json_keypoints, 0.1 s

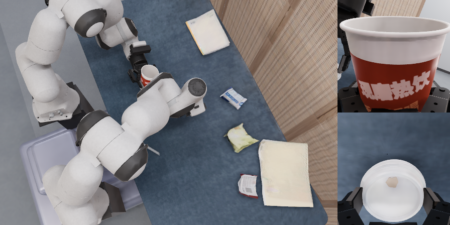R 536 40 55, -1 21 -98, -100 -6 0, 66. L 399 150 112, 5 -100 -2, -93 -6 35, 56. Camera 297 -395 1414, 10 28 -95, 94 -34 0
{"right": {"points": [537.5, 14.2, 172.5, 578.9, 42.1, 55.2, 493.0, 37.0, 55.2]}, "left": {"points": [391.9, 269.3, 114.9, 362.9, 147.2, 125.5, 434.1, 151.8, 98.5]}}

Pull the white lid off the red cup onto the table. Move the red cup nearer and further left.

{"right": {"points": [537.3, 14.6, 152.3, 574.7, 41.9, 35.0, 496.8, 36.9, 34.9]}, "left": {"points": [370.4, 286.8, 129.5, 343.0, 165.2, 146.8, 411.3, 168.8, 113.9]}}
